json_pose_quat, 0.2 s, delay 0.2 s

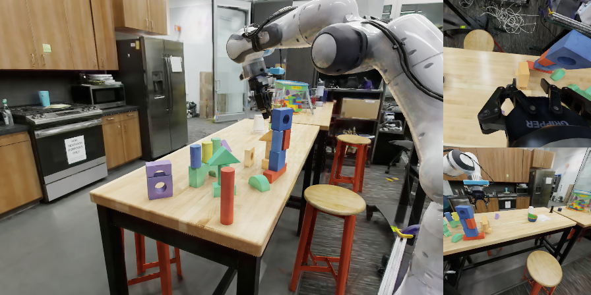R 585 -324 219, -33 -11 -94, -33 94 0, 67. Camera 88 582 399, 60 -74 -30, -77 -63 1
{"arm": {"position": [0.585, -0.324, 0.219], "rotation": [0.173, 0.165, -0.971, 0.028], "gripper": 0.067}}

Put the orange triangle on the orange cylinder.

{"done": true}
